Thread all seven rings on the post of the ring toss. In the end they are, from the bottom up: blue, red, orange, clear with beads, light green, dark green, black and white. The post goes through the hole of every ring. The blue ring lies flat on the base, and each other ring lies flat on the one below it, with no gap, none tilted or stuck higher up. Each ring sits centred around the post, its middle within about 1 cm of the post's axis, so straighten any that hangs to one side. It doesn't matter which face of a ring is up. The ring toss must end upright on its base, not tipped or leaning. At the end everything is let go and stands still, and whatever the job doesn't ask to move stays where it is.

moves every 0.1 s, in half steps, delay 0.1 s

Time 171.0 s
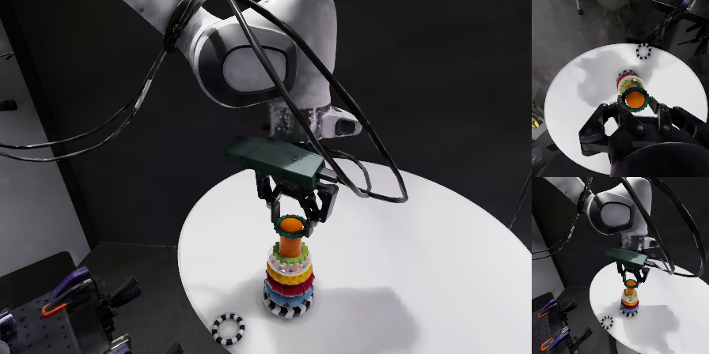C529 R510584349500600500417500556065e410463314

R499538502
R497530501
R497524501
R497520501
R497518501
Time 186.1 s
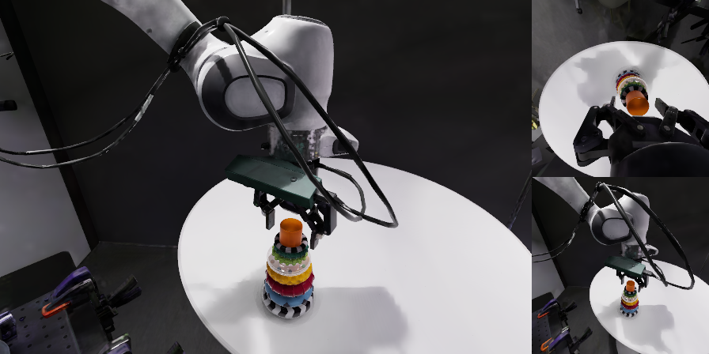C529 R511591350500600500417500556088e413465316

R492396498
R490410497
R488430496
R488458496
R488478496
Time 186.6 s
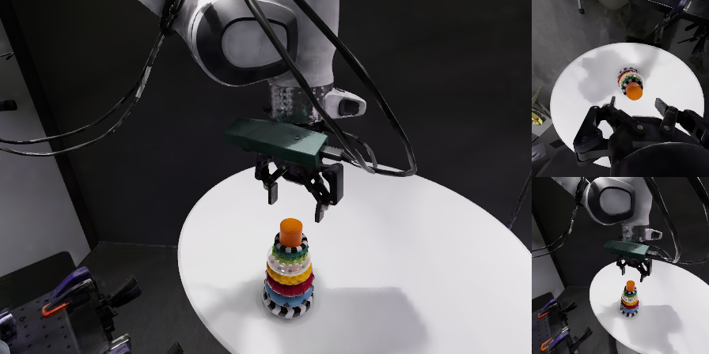C529 R511577350502600501417501556088e407462314

R491488496
R491490496
R491490496
R491490496
R495490497
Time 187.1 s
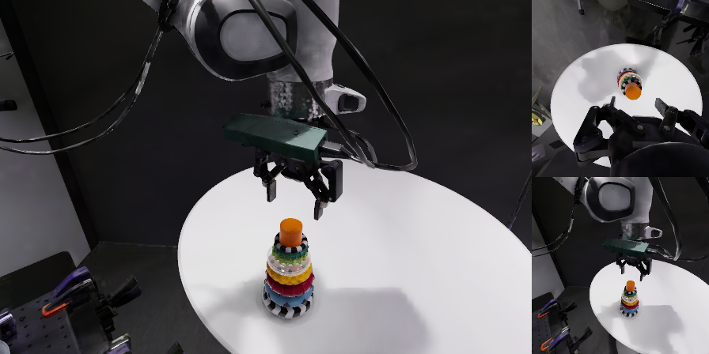C529 R511576350501600501417500556088e406462313

R496490498
R498492499
R498496499
hold
hold
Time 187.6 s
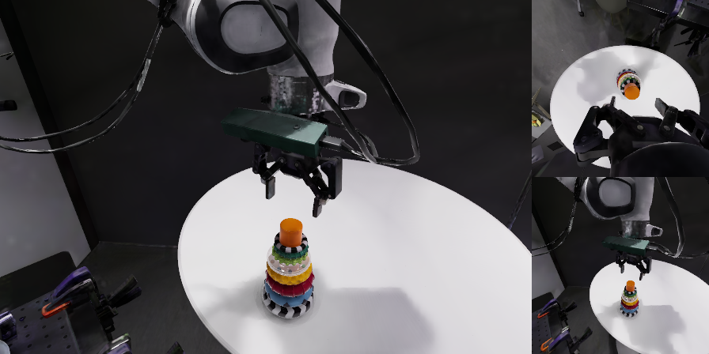C529 R510575350500600500417500556088e406462313

hold
hold
hold
hold
hold
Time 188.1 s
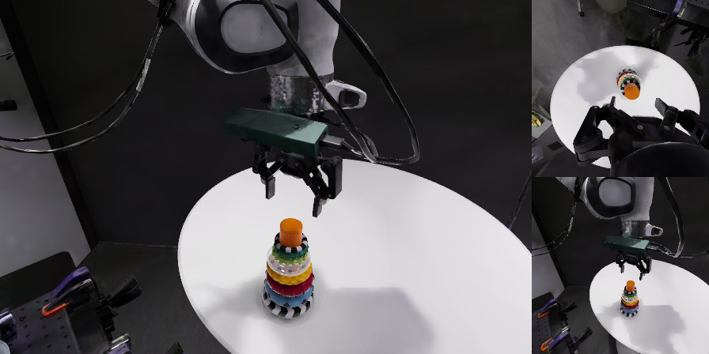C529 R510575349500600500417500556088e406462313

hold
hold
hold
hold
hold
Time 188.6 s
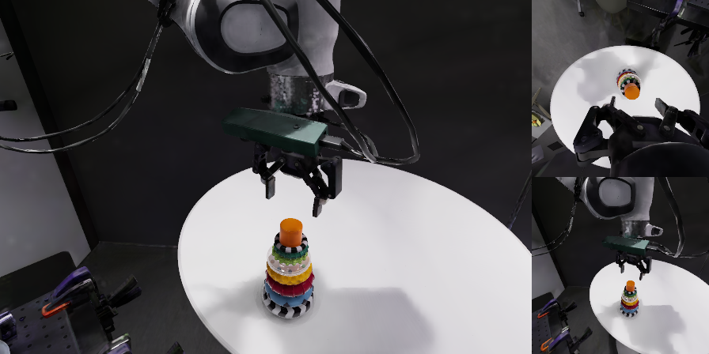C529 R510575350500600500417500556088e406462313

hold
hold
hold
hold
hold
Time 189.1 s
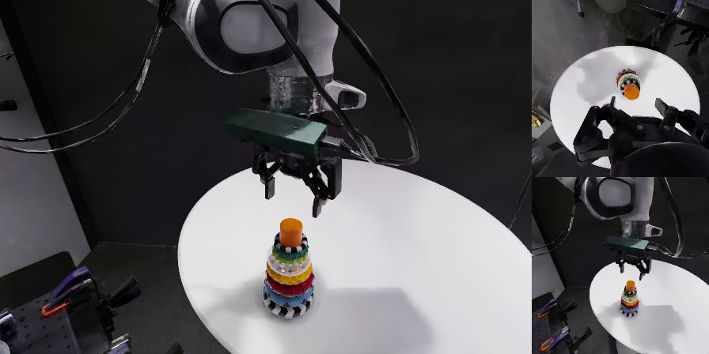C529 R510575349500600500417500556088e406462313

done
